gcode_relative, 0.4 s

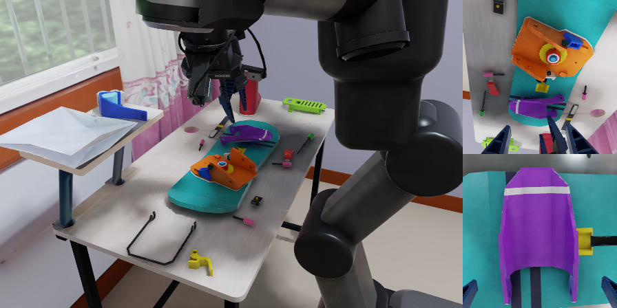R 363 -199 118, -25 0 -97, -3 100 0, 99. L 285 102 293, 3 -38 -92, 97 24 -7, 42. Camera -64 816 601, 35 -79 -50, -91 -41 0

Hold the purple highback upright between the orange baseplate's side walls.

T1 G91 G1 X-6.0 Y-0.4 Z-31.9 A0.0 B0.0 C0.0 S99.1
T2 G91 G1 X0.0 Y0.0 Z0.0 A0.0 B0.0 C0.0 S41.4
